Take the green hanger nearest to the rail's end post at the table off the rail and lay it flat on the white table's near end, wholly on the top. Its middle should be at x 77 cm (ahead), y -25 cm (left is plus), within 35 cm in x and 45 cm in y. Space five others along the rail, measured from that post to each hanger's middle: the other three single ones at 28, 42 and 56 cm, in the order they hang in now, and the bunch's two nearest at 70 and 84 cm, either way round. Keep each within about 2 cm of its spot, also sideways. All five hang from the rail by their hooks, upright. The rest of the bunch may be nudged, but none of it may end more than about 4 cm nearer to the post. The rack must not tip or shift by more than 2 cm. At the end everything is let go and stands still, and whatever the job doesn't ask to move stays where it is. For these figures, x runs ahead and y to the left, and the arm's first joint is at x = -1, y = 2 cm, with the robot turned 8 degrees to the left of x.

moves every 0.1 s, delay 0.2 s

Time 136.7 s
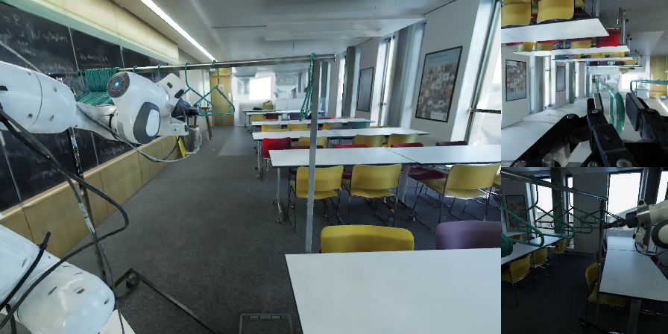C517 R448518485532529590405503532030e392512323

R543502459497501502500
R559508470497501502500
R572512478496501503500
R578512483496501503500
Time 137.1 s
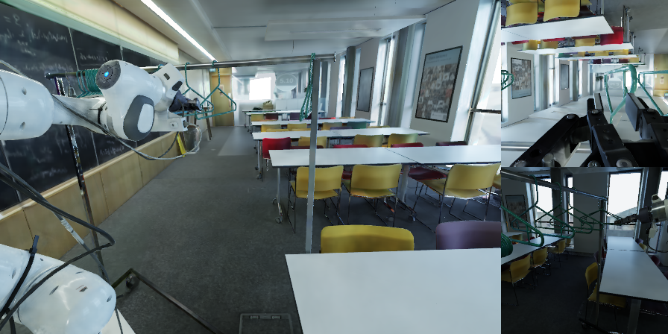C517 R455513471534528590406502534030e392516312

R582509485496501503500
R583505487496501502500
R584502486496501502500
R584501485496501502500
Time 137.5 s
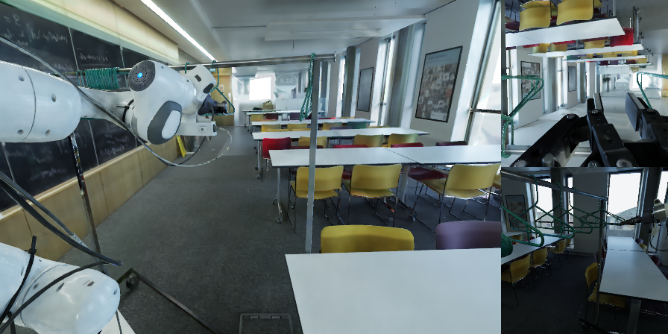C517 R480516462536530588407500538030e402515310

R584500484497501501500
R583499483497501501500
R580499486496501501500
R578499489496501501500
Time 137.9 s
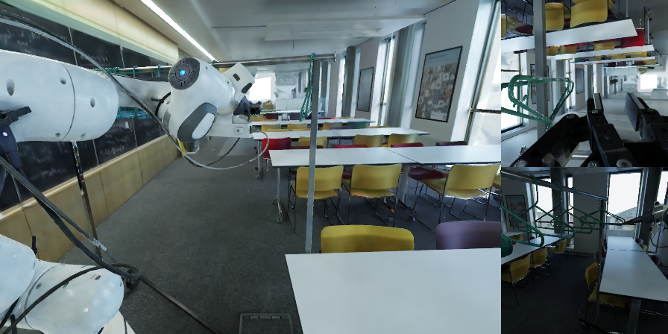C517 R506517455539531587409499541030e413515311

R571499496496501501500
R565499501497500500500
R550498506497500500500
R537497509497500499500
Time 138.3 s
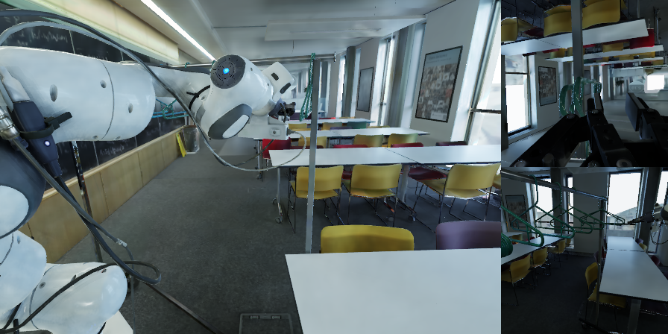C517 R529518449541532586410498543030e423515314

R522495509496499499500
R512495508496499499500
R506495506497499500500
R504497504497499500500
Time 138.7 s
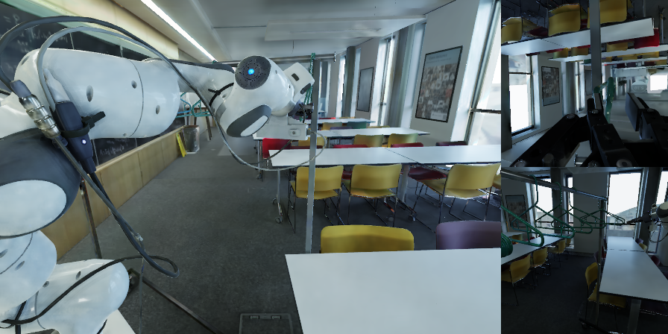C517 R539518449541532585410498544030e429515319

R503498503497499500500
R503499502497498500500
R503498502
R502499501
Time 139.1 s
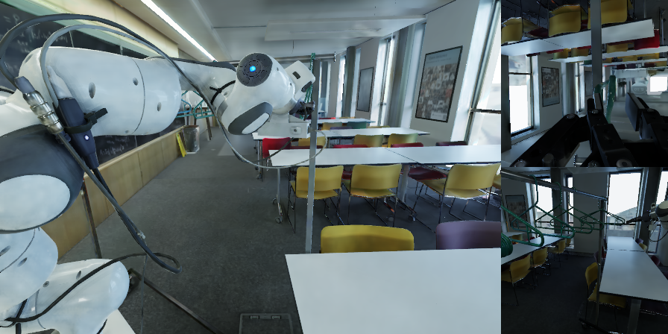C517 R540518450541533585410499544030e429515320

hold
hold
hold
hold
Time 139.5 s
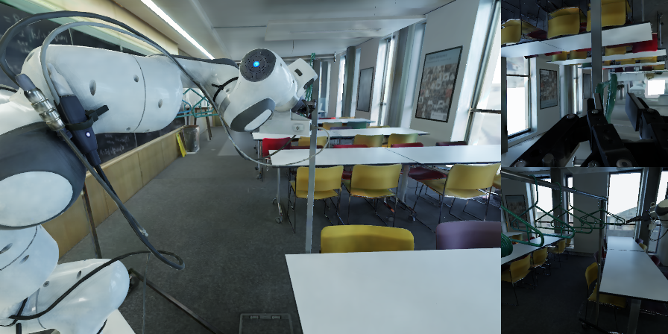C517 R540517451540534585410500543030e429515321

hold
hold
hold
hold
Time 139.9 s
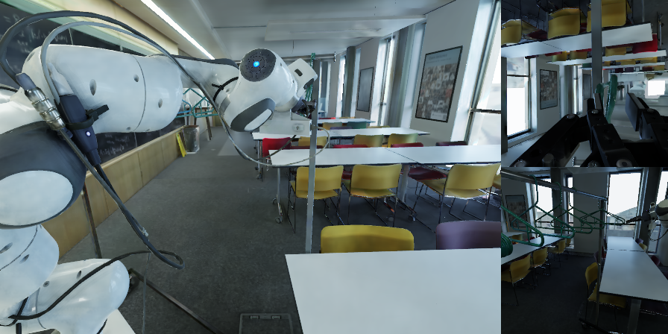C517 R540517451540534585410500543030e429514322

hold
hold
R499503503
R499505507
R500507511
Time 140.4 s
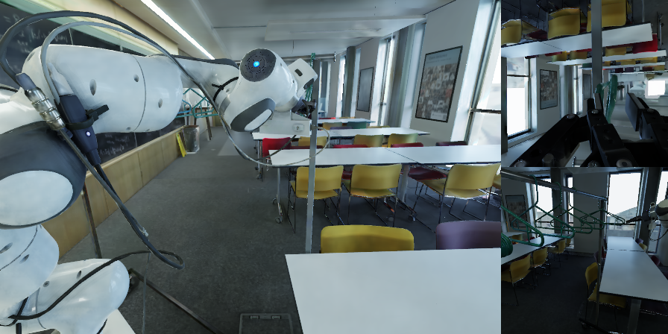C517 R540517451540534585410500543030e430514322

R502507513
R505506514
R507504514
R509502515501503499500
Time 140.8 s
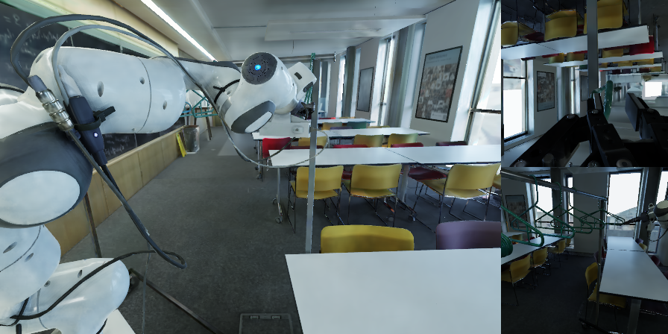C517 R540520453539535585409500541030e431515323

R510501515502503499500
R511500516502503499500
R511500516502503498500
R511500515501503498500
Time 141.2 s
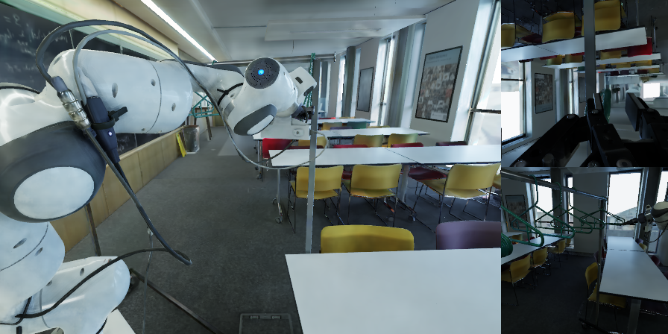C517 R540522458538536586409499541030e433515325

R511499514501504498500
R503497512501502498500
R496496510502500498500
R492495507502499499500
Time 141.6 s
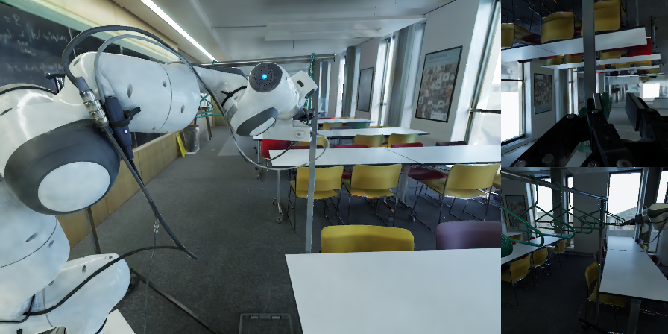C517 R542524462537536586408499540030e435515329

R490495505
R492495503502499499470
R494496501502500499470
R497497499502500500472
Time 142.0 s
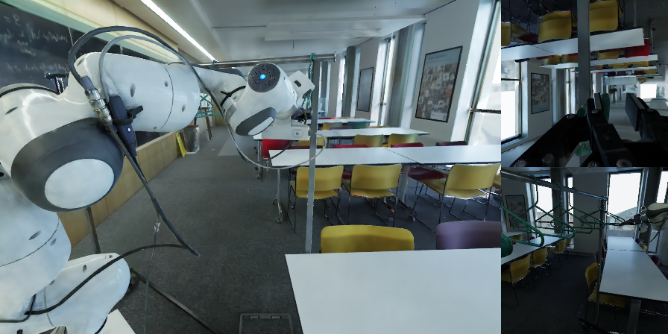C517 R540524465536536586408500539029e435514330

R498498498502501500482
R498498498502501500490
R498498498502501500491
R498498498502501500491
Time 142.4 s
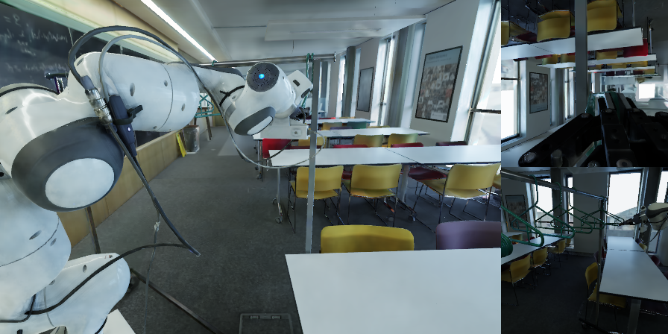C517 R539523465536536586408500538009e435514330

R499498498
R500499498
hold
hold
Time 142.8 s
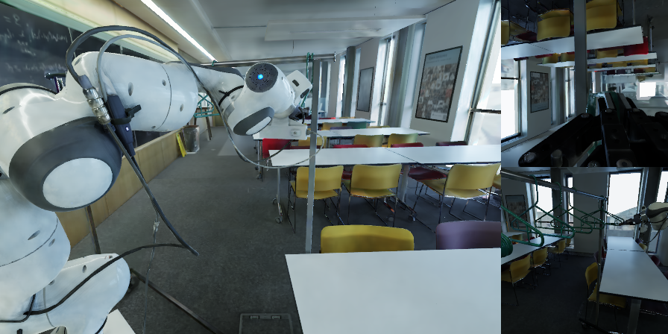C517 R539523465536535586408500539009e435514330

R496498501
R491496503
R490496504
R490496504
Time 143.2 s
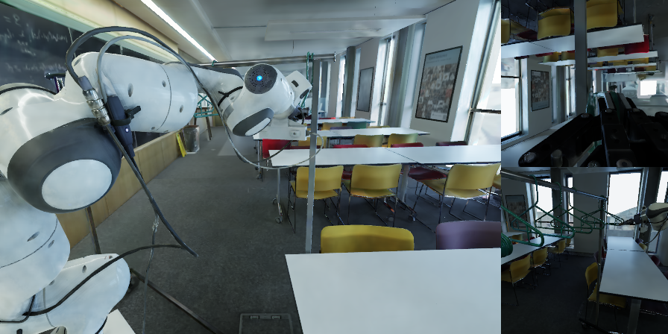C517 R538523465536534587408500539009e435514329

R495499502
R498501501
hold
R501502500
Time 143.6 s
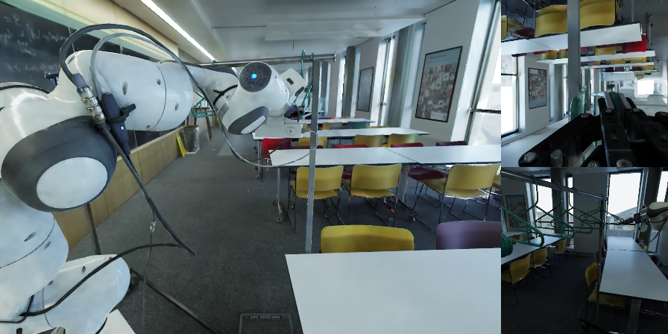C517 R535521466536533587407501538009e433514329

hold
hold
hold
hold
hold
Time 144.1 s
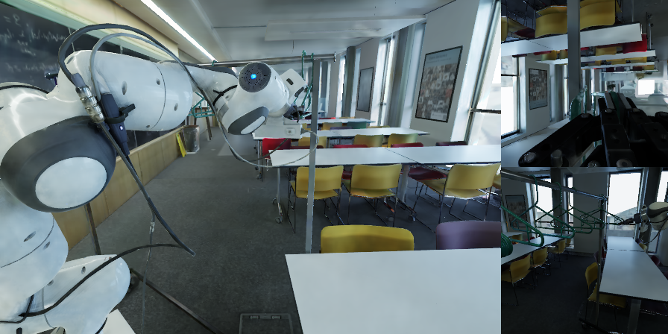C517 R535521465536533587408500538009e433514329

hold
hold
hold
hold
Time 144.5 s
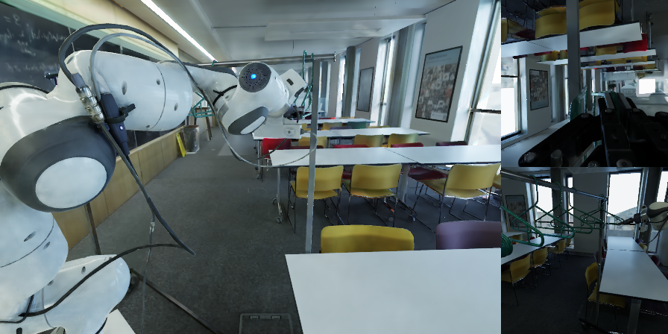C517 R535521466536533587408499539009e433514329

hold
hold
hold
hold
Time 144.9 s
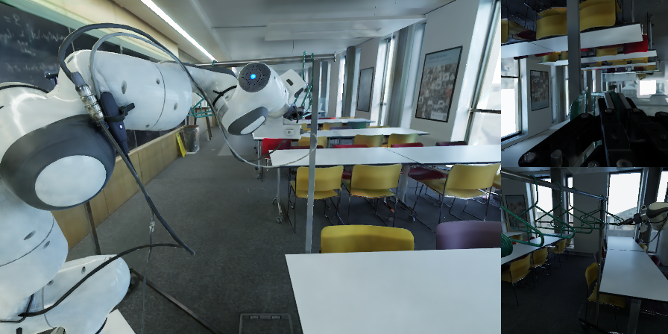C517 R535522466536534587408499539009e433514329

hold
hold
R492498504
R483498507
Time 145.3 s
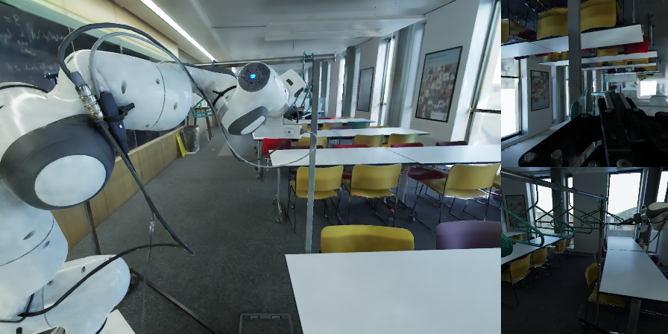C517 R535522466537534586408500539009e433514329

R465499514
R451503519
R438506523
R430507525
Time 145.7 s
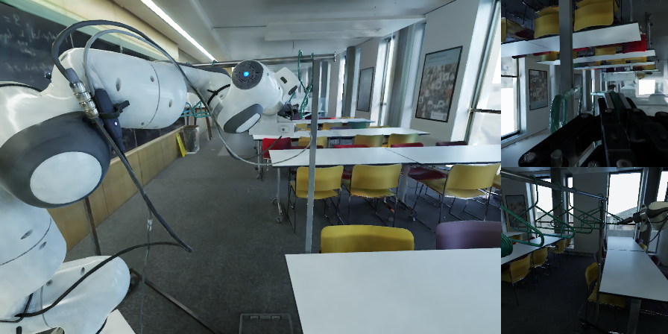C517 R529520468536534587408499538009e430513329

R427508524
R426508522
R428507519
R430506517
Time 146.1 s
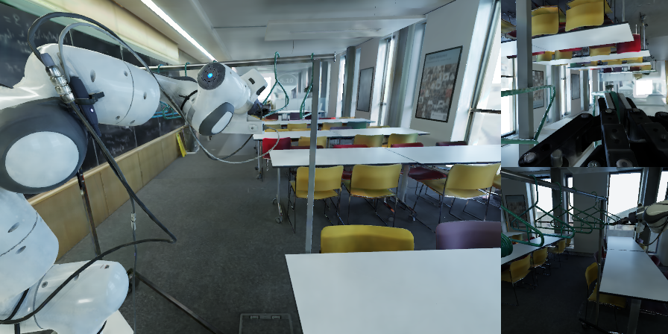C517 R507520477536534587407500538009e421510330

R440505513500502501491
R449504510
R467506505
R480507501
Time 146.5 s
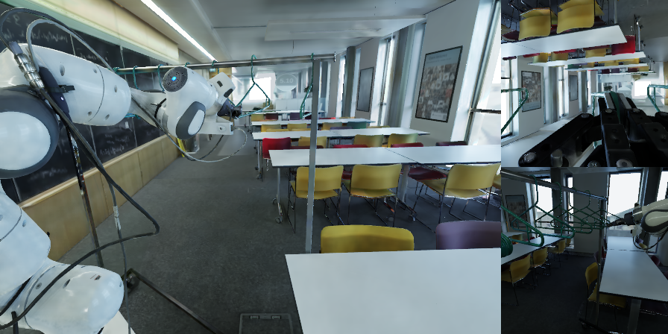C517 R484521485535535587408499538009e410509331

R492506497
R499504495
R501502494
R501500495
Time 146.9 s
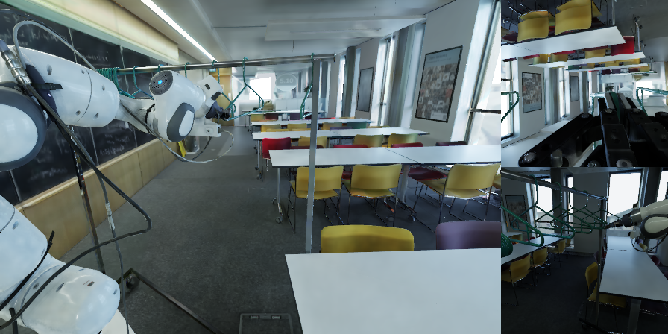C517 R477523487536535587408498539009e406509332

R500500495
R500500495
R500500495
R499499496
R498498496
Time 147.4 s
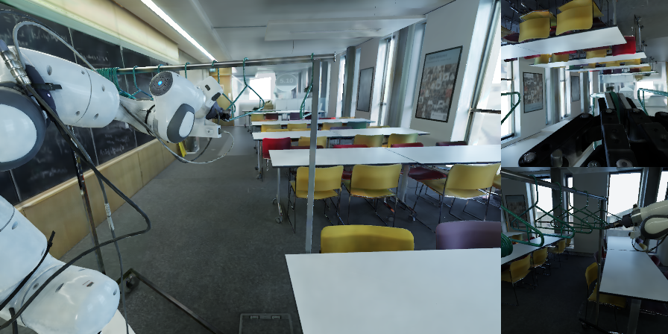C517 R478523487537535586408499540009e405509332

R498498497
R498498498
hold
hold
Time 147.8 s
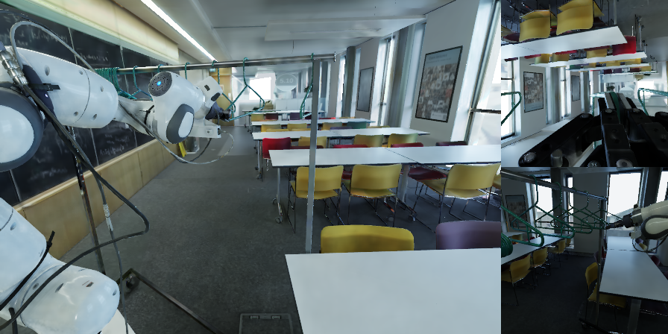C517 R477523486537535586408499540009e405509332

hold
hold
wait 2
R500500499500500500521
R500500498500500500521
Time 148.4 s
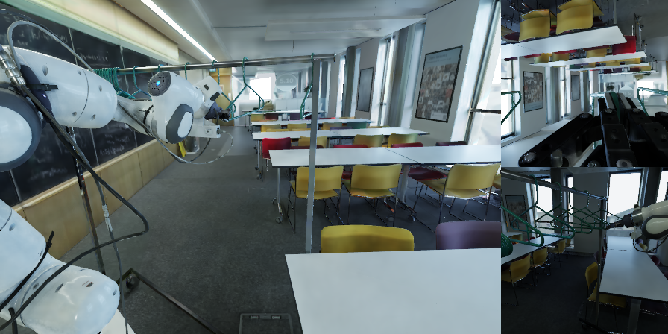C517 R477523485537534586408499540009e405509331

R499500496500500500520
R498500495500500500512
R495498487
R491495480
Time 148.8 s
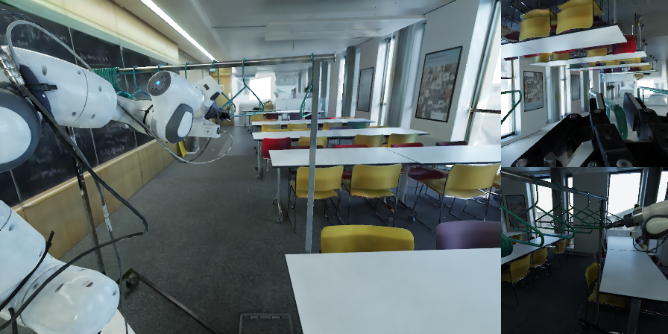C517 R477523485537534587408499540028e404509330

R486490467
R482487457499500500500
R490490456494501494507
R500494459491503489507
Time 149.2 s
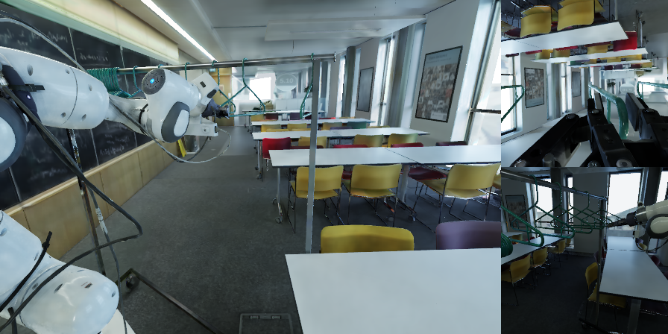C517 R476519480538532587408499540030e402510326

R513501472488504485505
R523507484487505483500
R533512494485506479500
R541512500483507475500
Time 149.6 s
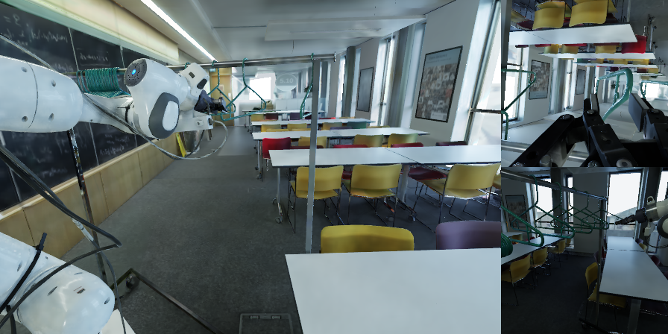C517 R476515469545532584411513543037e394512320

R549511504481507471500
R555508507481507469500
R558505508481507469500
R559501508480506470500
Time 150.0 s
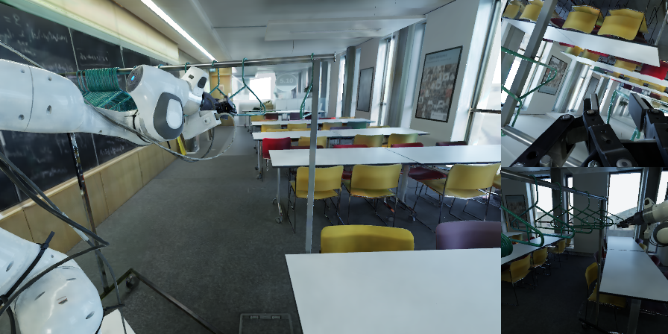C517 R486519467559531574421542545037e387512328

R557498508481505473500
R554494507481505474500
R552491506481504476500
R550490506481504476500
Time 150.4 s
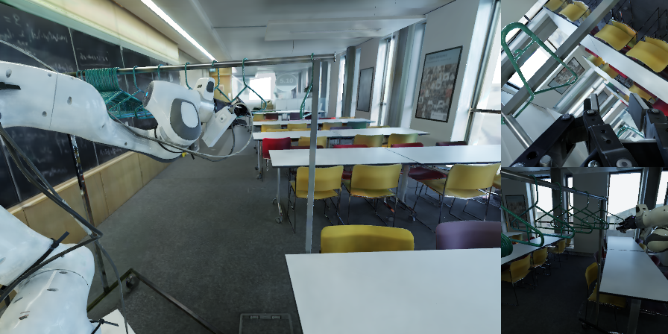C517 R501523468573526563442572538037e383511346

R549488505481503477500
R549487505482503477500
R550485504482504476500
R551483504482504476500
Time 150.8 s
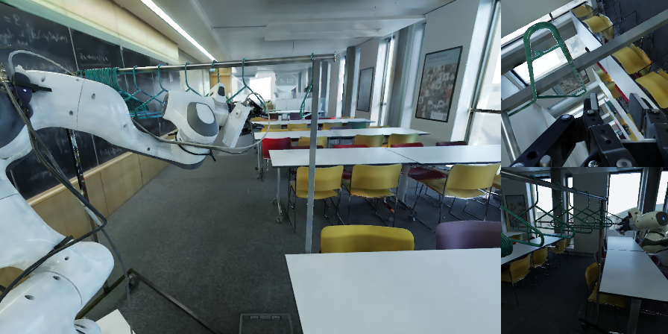C517 R514525468580521556459588525037e384513361

R551483506483505476500
R550482508484505477500
R540481510488504481500
R530479511492502484500
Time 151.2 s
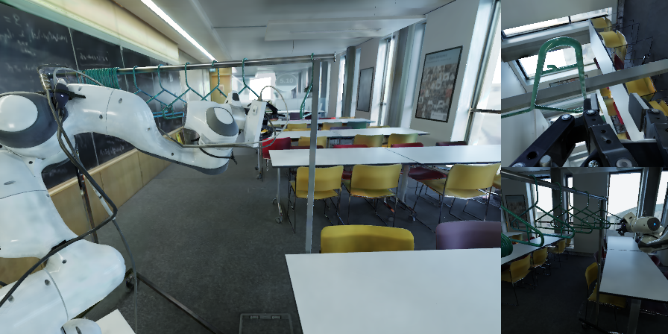C517 R531527469586514550480598506037e390519380

R516476511497501489500
R506473510500500491500
R499471510502500493500
R497471509503499494500
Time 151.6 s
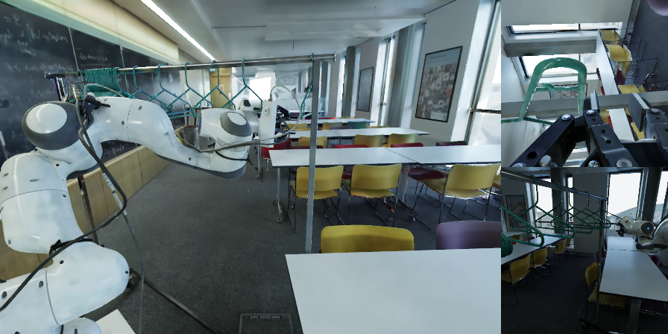C517 R541529469588510546491600496037e395525392

R497471508503499495500
R498472507503499495500
R498476505503499496500
R499484502502500497500
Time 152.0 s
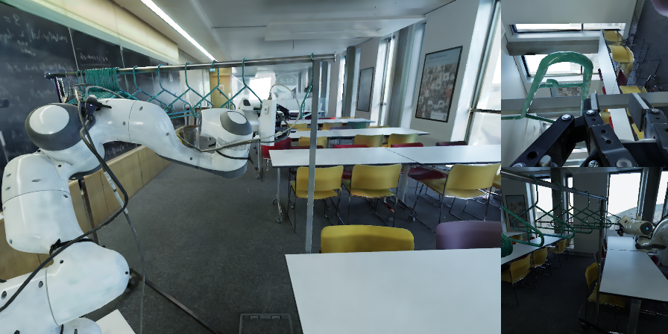C517 R541527471588508546493600496037e395526393

R500492500
R500497499
hold
hold
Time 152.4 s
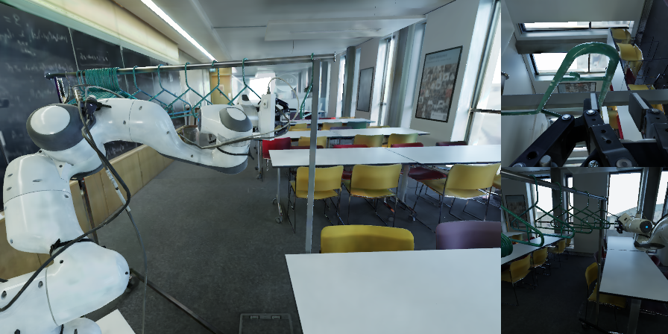C517 R541522472588504547496600498037e395526394

hold
hold
hold
hold
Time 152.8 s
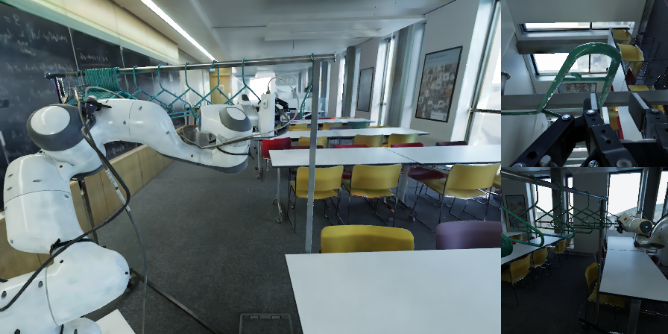C517 R541522472588504547497600498037e395526394

hold
hold
hold
hold
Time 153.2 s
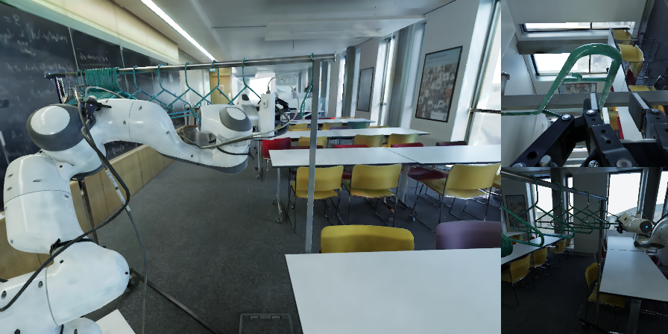C517 R541522472588504547497600498037e395526394

hold
hold
hold
hold
